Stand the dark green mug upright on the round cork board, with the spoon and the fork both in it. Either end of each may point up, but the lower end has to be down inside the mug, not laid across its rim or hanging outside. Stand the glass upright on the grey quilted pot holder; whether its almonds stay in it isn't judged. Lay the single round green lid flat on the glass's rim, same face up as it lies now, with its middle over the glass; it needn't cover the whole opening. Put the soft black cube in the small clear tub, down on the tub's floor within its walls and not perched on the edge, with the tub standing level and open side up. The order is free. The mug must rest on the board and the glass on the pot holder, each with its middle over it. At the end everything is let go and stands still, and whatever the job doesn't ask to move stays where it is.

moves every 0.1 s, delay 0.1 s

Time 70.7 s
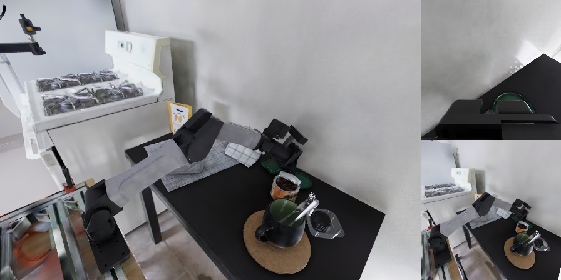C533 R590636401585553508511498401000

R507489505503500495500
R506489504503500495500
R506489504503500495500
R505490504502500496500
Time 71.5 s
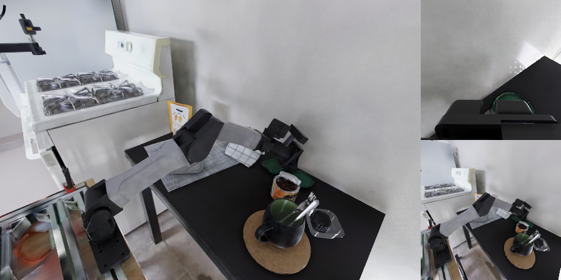C533 R591635402586550509511500401000

R501496501
R501496501
R500497501
R500486504501500498500
R501475508502499496500
R500463512502499495500
R498452516503498493500
R490442520503496493500
R480433526503494494500
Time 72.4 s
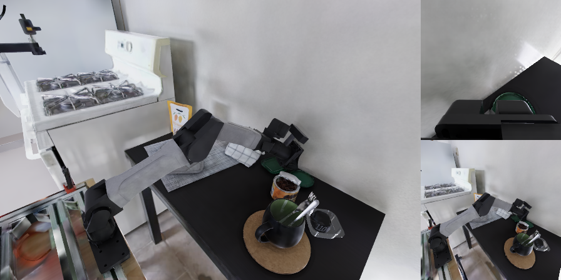C533 R592634402587549509511500401000

R462430535502488495500
R449434542501483496500
R439443543500478498500
R437450543499476499500
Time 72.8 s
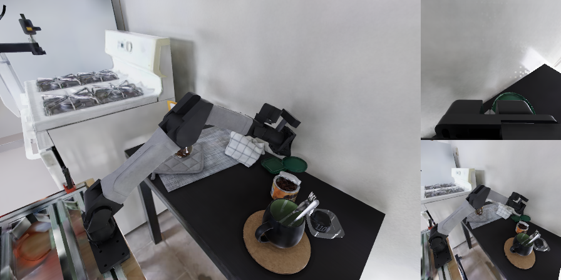C533 R581619410586548518520502402000

R436456537498475500500
R434458532498476500500
R431459525498476500500
R428459520498477499500
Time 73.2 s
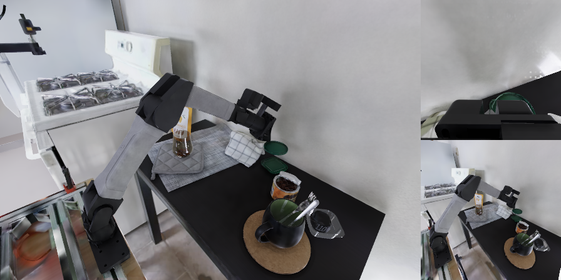C533 R561610420578550536541502409000

R425461514498478499500
R424464509498479499500
R424467503498480499500
R423471498498481499500
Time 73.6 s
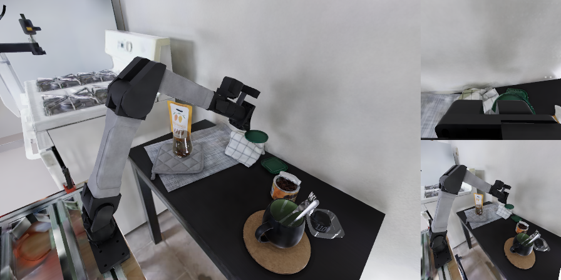C533 R540600425569551551558503419000

R422474492497482499500
R422478488497483499500
R421483487497482499500
R420490486496482500500
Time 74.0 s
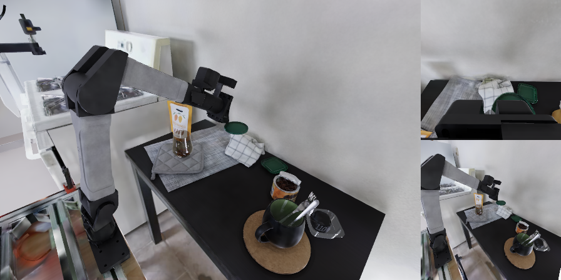C533 R517591424560549563571503429000

R419498486495482501500
R418505487494482501500
R418512488494481501500
R419517489494481501500
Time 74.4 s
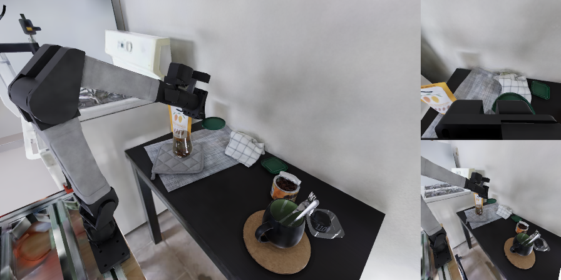C533 R493587422549548573582503443000

R424522490494481500500
R429525491494482500500
R441524493495485499500
R452520495497487498500
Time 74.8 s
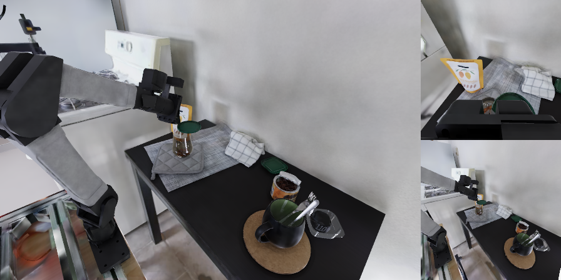C533 R469593422532552579592503460000

R468512496500491497500
R478506497501493497500
R488499497502496497500
R493496497502498497500
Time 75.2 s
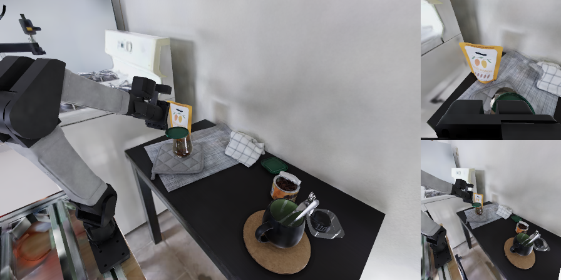C533 R459599422524554580595503469000

R495497495502498497500
R495498494501498497500
R495499494501498497500
R495499494
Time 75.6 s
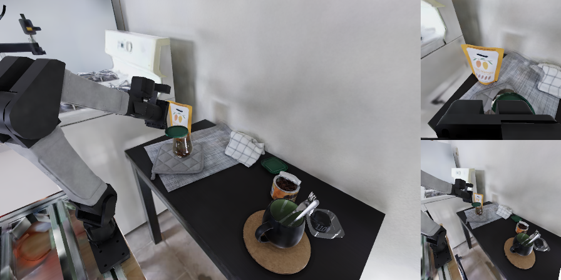C533 R458598422524553581595503470000

R496499495
R499499497
R501500498
R502501499
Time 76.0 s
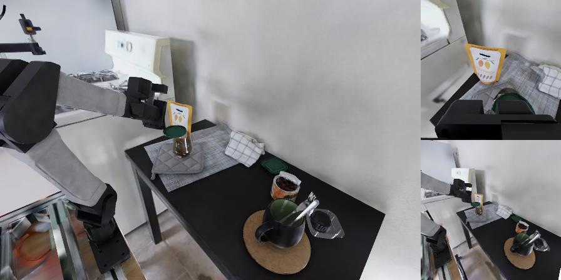C533 R457598421523552582596502472000

R502501499
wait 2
R503501505
R506502511
R509504519
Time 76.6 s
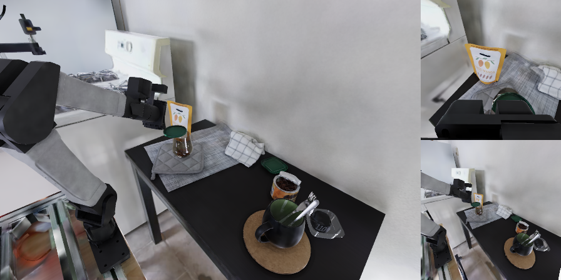C533 R457598421523552582596501472000

R511505526499502501500
R513503530
R513498532503502500500
R512498526504502499500
